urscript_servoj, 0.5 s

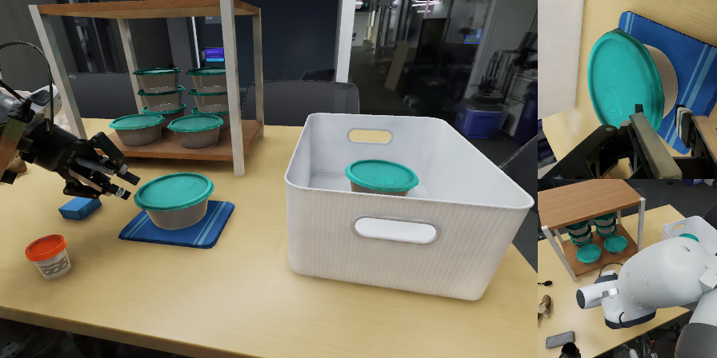R joints 31 2 18 -146 -64 119 53, 397 188 82, 53 -57 -63, -43 45 -78, 34. Camera 174 -316 338, 71 54 -46, 59 -80 -2
servoj([0.5323, 0.0313, 0.3080, -2.5476, -1.1218, 2.0716, 0.9198])
rq_move(156)

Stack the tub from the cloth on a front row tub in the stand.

servoj([0.5030, 0.0502, 0.2985, -2.5521, -1.1673, 2.0947, 0.9371])
rq_move(158)
